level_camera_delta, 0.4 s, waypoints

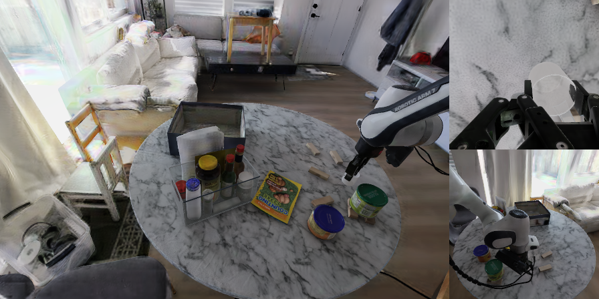R 505 555 570, -1 100 1, -78 0 -62, 46. Camera 604, 4 63 78, 100 -6 0

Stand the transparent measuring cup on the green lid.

R498391465499500499460
